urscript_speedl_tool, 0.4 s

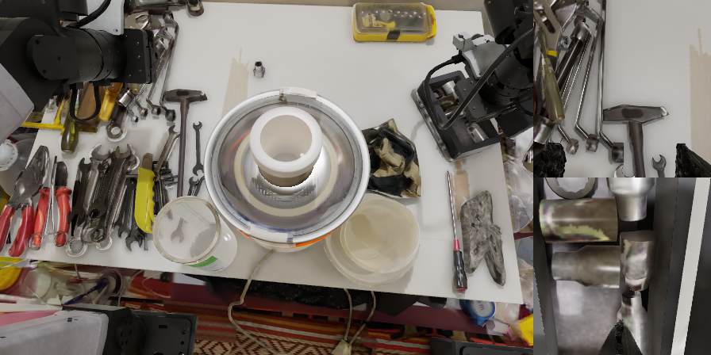R 340 539 303, 14 98 12, 95 -17 28, 0. L -213 414 340, 6 78 62, 100 0 -9, 56. Camera 600, -4 94 33, 100 4 0

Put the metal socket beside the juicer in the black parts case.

speedl(in_tool([0.082, -0.081, -0.055, 0.15, 0.23, -0.40]), a=5) # right
rq_move(255) # right
speedl(in_tool([0.000, 0.000, 0.000, 0.00, 0.00, 0.00]), a=5) # left
rq_move(102) # left
